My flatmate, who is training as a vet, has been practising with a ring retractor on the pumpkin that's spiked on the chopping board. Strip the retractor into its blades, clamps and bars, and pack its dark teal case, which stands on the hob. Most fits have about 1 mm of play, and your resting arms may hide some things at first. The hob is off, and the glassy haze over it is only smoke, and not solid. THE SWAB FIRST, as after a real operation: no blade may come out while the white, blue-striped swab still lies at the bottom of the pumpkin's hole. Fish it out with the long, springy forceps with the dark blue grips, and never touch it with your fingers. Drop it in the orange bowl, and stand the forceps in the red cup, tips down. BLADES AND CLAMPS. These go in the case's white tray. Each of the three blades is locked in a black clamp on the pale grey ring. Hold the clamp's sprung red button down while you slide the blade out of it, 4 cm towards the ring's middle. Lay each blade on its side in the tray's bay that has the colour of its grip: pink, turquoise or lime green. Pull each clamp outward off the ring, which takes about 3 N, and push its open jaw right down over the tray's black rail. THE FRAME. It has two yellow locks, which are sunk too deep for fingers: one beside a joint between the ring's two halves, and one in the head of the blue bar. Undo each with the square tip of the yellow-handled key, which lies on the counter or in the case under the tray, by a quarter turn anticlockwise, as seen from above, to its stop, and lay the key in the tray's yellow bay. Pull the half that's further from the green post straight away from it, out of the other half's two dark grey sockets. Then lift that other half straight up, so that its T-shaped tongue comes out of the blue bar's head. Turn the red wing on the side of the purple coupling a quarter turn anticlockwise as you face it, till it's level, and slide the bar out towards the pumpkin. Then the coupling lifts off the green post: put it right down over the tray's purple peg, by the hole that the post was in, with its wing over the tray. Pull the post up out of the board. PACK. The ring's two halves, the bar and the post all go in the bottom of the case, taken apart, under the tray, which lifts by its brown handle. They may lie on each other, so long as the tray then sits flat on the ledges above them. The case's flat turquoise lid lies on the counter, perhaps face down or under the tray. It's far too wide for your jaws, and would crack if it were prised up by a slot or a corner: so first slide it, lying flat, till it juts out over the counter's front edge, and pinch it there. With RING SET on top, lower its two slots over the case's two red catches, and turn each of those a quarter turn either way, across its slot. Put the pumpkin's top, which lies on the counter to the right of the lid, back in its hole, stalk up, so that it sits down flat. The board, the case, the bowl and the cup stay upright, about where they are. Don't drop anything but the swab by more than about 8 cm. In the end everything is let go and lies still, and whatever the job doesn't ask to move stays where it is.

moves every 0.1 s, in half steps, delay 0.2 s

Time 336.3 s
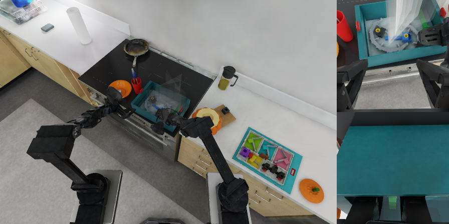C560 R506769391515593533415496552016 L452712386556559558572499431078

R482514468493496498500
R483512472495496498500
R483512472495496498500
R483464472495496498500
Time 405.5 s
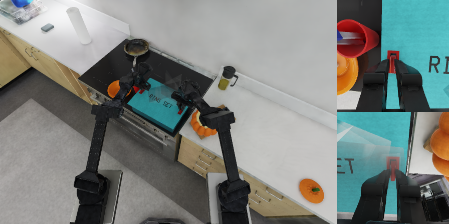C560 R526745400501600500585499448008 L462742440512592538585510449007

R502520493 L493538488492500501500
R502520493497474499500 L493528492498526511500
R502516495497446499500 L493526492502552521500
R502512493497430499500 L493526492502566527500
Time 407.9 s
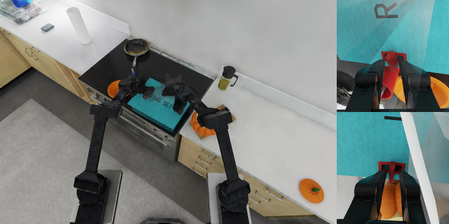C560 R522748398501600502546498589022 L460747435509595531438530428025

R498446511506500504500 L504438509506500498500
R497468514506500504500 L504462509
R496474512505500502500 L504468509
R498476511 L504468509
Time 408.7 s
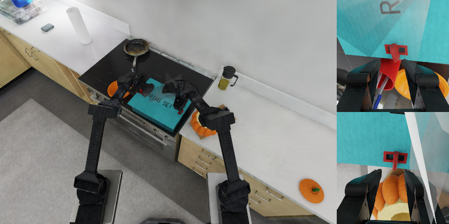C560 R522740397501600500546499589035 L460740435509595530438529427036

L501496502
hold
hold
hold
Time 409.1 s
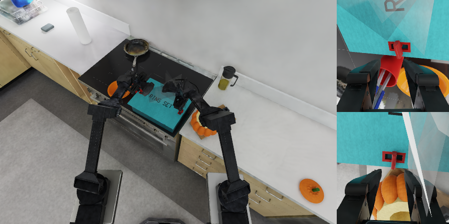C560 R522739398501600501546498589035 L461739435509595531438530428036

R507490495500502517500 L499486498499492485500
R513480489501504532500 L500470496500484472500
R541480472500514539500 L496462489497480465508
R563486459497520537500 L491466482494478462508
R547496465497516525500 L494486483494484474500
R545504461497518520506 L495490481493486477500
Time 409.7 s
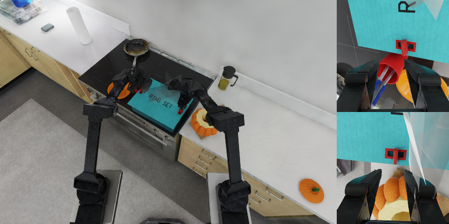C560 R524735397486599504547503588035 L462733435520592533448538424039

R547508448494518519506 L499492475491486478500
R555506447494520519500 L497488475493486475500
R566508449494526517500 L494490472491484476508
R569510446493528515500 L493492471491482476508
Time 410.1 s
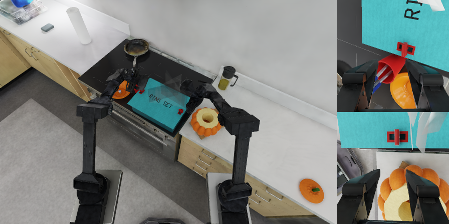C560 R534732390471595507556511582040 L461727433533588533464544418043

R566514443495528515500 L492492469491482476500
R563514442495528515500 L495492465490482474500
R565516441496530512500 L492494462488480475500
R563516442495528510500 L491494465489480476500
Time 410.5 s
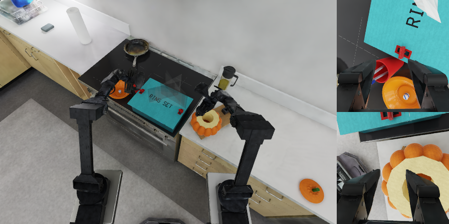C560 R547731384464592512568517572040 L461723429542584535479546414051

R563520440495530508500 L492494462489480476507
R563520440493532509500 L494498457486480475507
R560522443493530509500 L493500458487480477500
R560522443495530508505 L492500456487480477500
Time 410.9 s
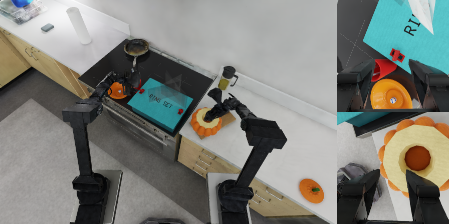C560 R559730376462590520578520559040 L460719424550579536496544410055

R561524440495532508505 L492502452487478477500
R553524443494528507500 L494504455488480479500
R555524443494530507500 L490506452486478480508
R556524440494532507500 L491506448485478478508
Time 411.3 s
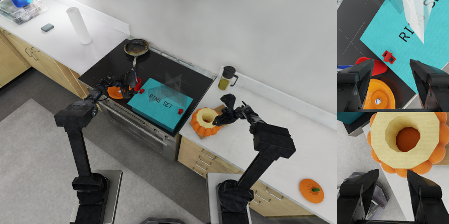C560 R570731370462589527586523546044 L459716418555574539511539409057

R550524445494530507500 L490508452486480480500
R549526443494530507500 L490512450486478480500
R551526442496532506500 L491512443483474479500
R542526448495528504500 L492514450485478482500
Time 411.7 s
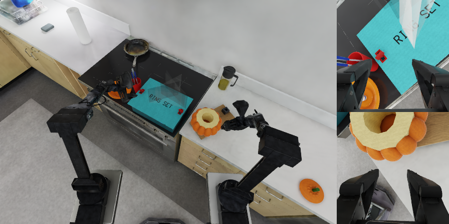C560 R583732362468588535593524527044 L457713411559568543529532410064

R547528444493530505500 L490514446484476480507
R550528440493532505500 L490516440483474479507
R541528446494528507500 L490518446485478482500
R543528445496530506500 L489520444485478482500
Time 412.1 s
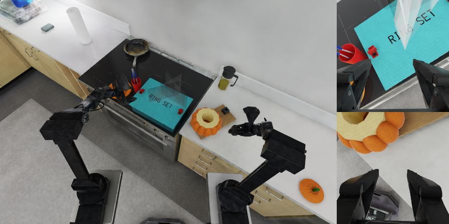C560 R594733356475587541597523510044 L456711404560564548546522414069

R544528442496532506500 L489522438482474481500
R538526447494530507500 L489524444483478483500
R541528446493530505500 L491524443483476483508
R544530442495532504500 L489526438483474483508
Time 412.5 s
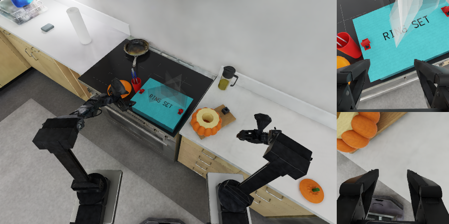C560 R605734349483587546597523492044 L454709396559560554560512421071

R538530447495528504500 L491526442485476484500
R541530446496530506505 L494528462488486490500
R543532443496530506505 L498528477490494495500
R539532445494528507500 L498528484491500499500
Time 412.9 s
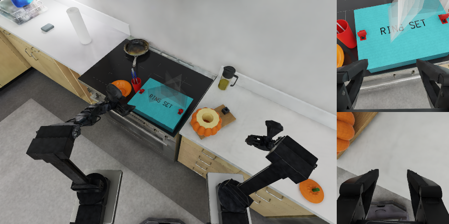C560 R616735342494587549594521474045 L452708388557557559571503430078

R540534442494530507500 L501532485491500499500
R541538444494530507500 L501530485491500499500
R543538443496530506500 L501532485491500499500
R544536442495528504500 L500528489491502499500
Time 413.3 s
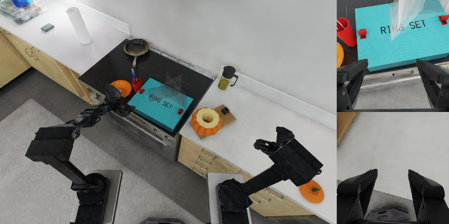C560 R626736335503587549590519460048 L452708388556557560572502431078

R549536443495528504500 L502520493494502500500
R552536446497528503500 L500512496
R531532463497520503500 L499506498
R533530462497518503500 L499506498
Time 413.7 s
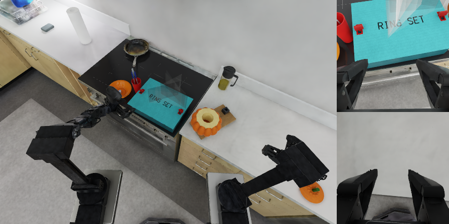C560 R639738325515587547580517443048 L452711386557558558572500430078

R540532459496520501500
R554534450496524501500
R534532461497518503500
R533532464497516503500
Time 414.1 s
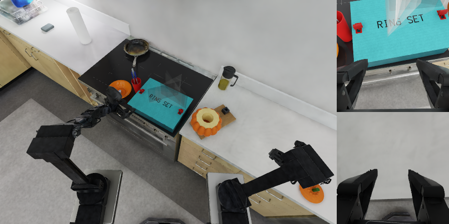C560 R648740319523587544573514433048 L452712386557559557571499430078

R542534458498518501500
R552536450498522501500
R534532459497516503500
R533532462497516503500
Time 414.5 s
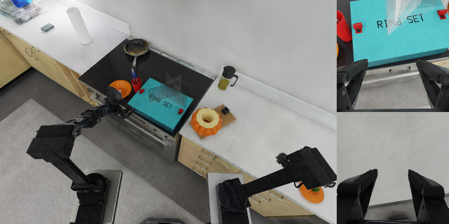C560 R658742312531586540566511425048 L452712386557559557571499430078

R540534459496516501500
R552538450497520499500
R534534461498514501500
R533534464498514501505
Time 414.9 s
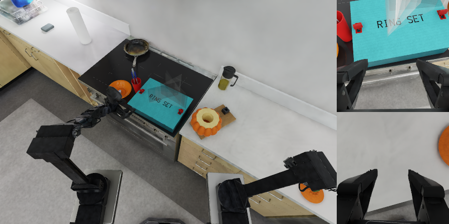C560 R668743305537586536558508419048 L452712386557559557571499430078

R541536461496514501505
R552538452496518500500
R533534462498514501500
R531536463498514501500
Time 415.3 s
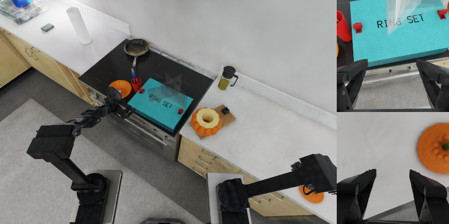C560 R677745299544585531551505414052 L452712386557559557571499430078

R541538461498514501500
R549540454497516499500
R533536464498512501500
R525534469498510501500
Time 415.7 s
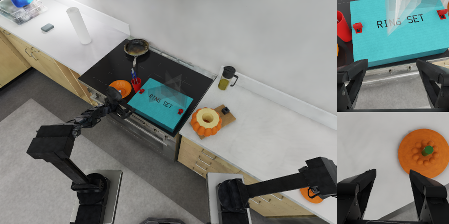C560 R686747292549583525544501410052 L452712386557559557571499430078

R522534474498508501500
R520534475499506503500
R515534477499506503500
R509530479499506503500
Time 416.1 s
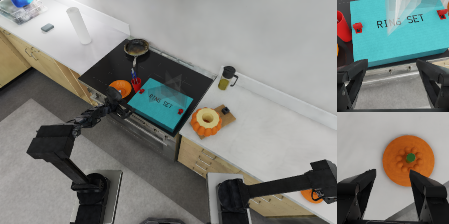C560 R693749288553582522539499408052 L452712386557559557571499430078

R504530483500506504500
R503528486500504504500
R501528487
R501530487500504504500
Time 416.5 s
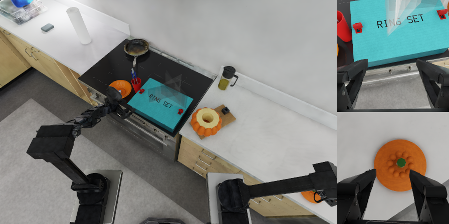C560 R697750284556581519536497407052 L452712386557559557571499430078

R501530487500504504500
R496528491
R491526493
R487528494502502506500
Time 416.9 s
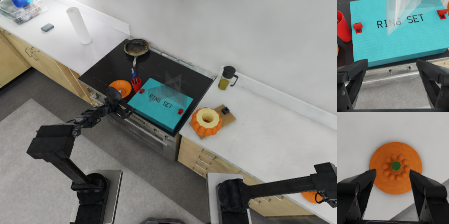C560 R700750283556581518535496406052 L452712386557559557571499430078

R488528496502502506500
R488526496500502506500
R487526499500502506500
R490518497
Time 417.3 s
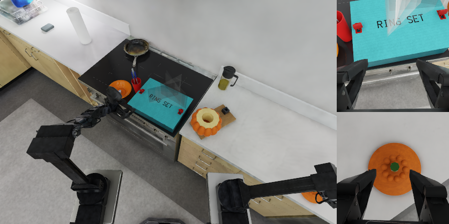C560 R700751282557581518534497406052 L452712386557559557571499430078

R494512500
R496508500
R497504499
hold
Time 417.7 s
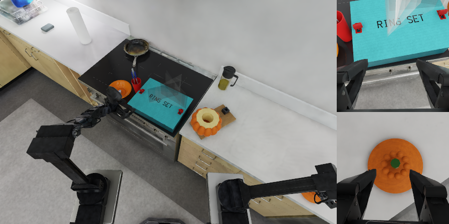C560 R699753282555582517534497406052 L452712386557559557571499430078

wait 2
R509516501
R515528501
R520528501
R522520502501500497487
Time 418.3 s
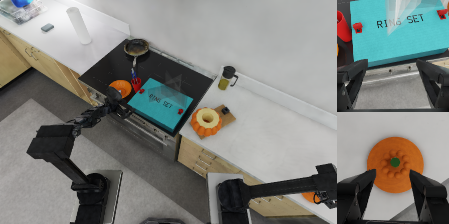C560 R699755282555582517533498406052 L452712386557559557571499430078

R519516504499498498487
R517514504499500498492
R517512504
R515510505
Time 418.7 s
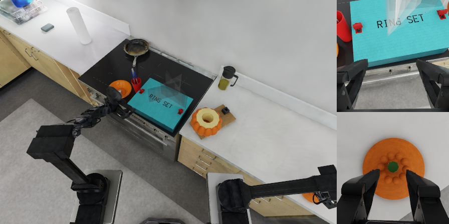C560 R702760282554582517533498406041 L452712386557559557571499430078

R515508505
R515508505
R511504507
R507500506
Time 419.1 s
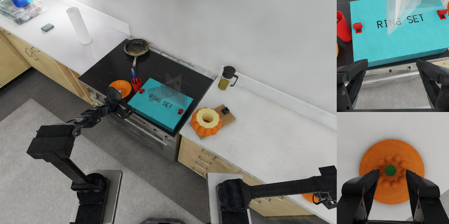C560 R703762282554582517533498406040 L452712386557559557571499430078

R507496506
R507496506
R507496506
R505496507
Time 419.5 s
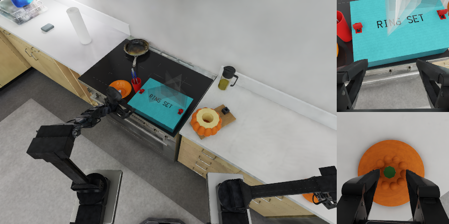C560 R704763282555582517533498405040 L452712386557559557571499430078

R502498506
R501498504
hold
hold
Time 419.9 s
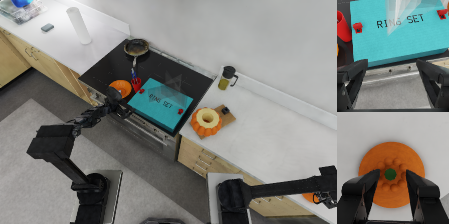C560 R705763282555582517533497406040 L452712386557559557571499430078

hold
R501500502500500500460
R499500503500498500460
R500498500500500500474
R500498500502500499483
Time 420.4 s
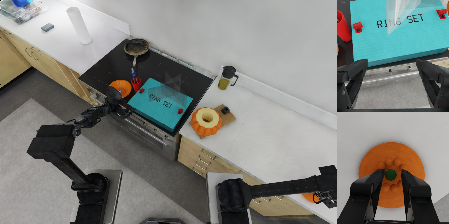C560 R705763282555582517534497406022 L452712386557559557571499430078

R500500500500500500482
R500500500500500500482
R482460509506504504490
R469414520509510507490
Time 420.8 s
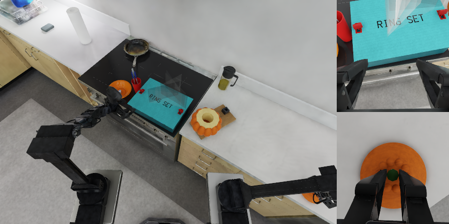C560 R705763283555582517534497406018 L452712386557559557571499430078

R445394540507504508490
R425400556504496509490
R421428558499492509490
R426448552497490508490
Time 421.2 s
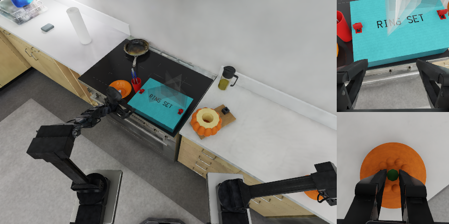C560 R699750287553583519527505404018 L452712386557559557571499430078

R429460544497492508490
R449472528498494505490
R447478529498494505490
R438478534496494506490
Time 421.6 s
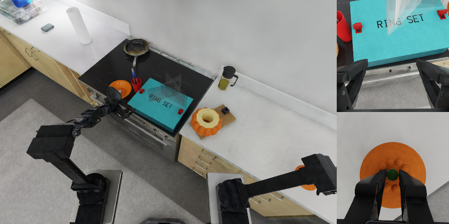C560 R688740296548585521531507405018 L452712386557559557571499430078

R430474542496492506490
R447482535497490503490
R446486531497490503490
R440486534496492506490
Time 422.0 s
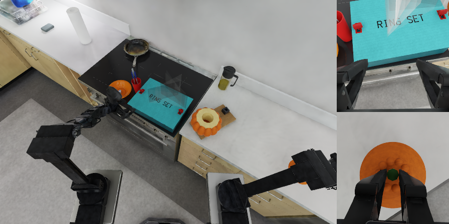C560 R680736302545587522532507406018 L452712386557559557571499430078

R430482542496490506490
R444490534495488504490
R444492532496488501490
R438490534496488501490
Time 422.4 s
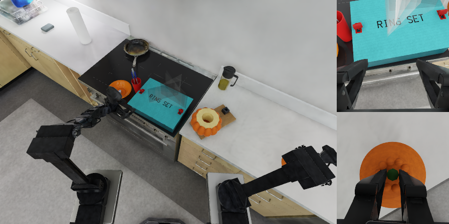C560 R669732310541588523538507408018 L452712386557559557571499430078

R428488542496486501490
R446494531496488501490
R443496530496488501490
R439496532496488501490
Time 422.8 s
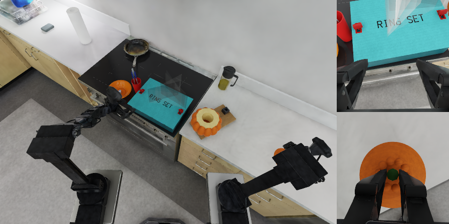C560 R661729316540588525543506410018 L452712386557559557571499430078

R428494542496482501490
R444498532496486501490
R446500531496486500490
R440498534496484500490
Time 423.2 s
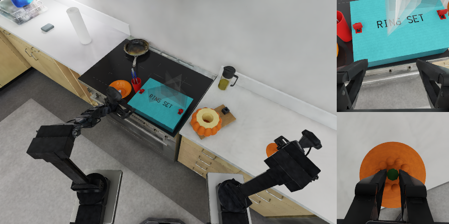C560 R651727324538589527550505414018 L452712386557559557571499430078

R428498542496478500490
R443502530496484500490
R445502530496484500490
R439502532496482500490
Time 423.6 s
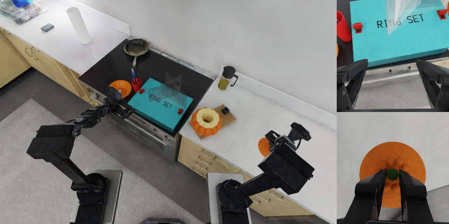C560 R641725332536589530559503419018 L452712386557559557571499430078

R428502542497478499490
R445506530497482499490
R447506529497482499490
R442504533497482499490
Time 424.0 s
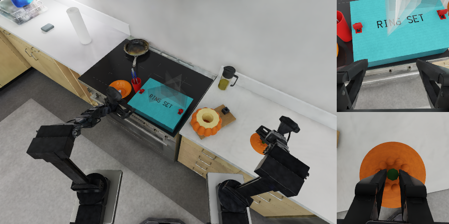C560 R630723339533588533567502426018 L452712386557559557571499430078

R428504542497478499490
R443506530497482499490
R446508527497482499490
R443506530497482497490
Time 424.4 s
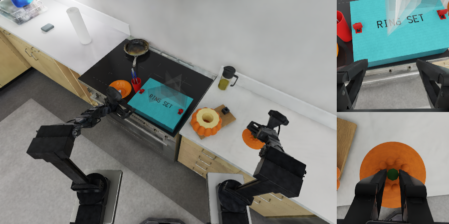C560 R622722346531588536574502432018 L452712386557559557571499430078

R429508540497478497490
R446506531499482496490
R449506534499482498490
R447504541501482497490
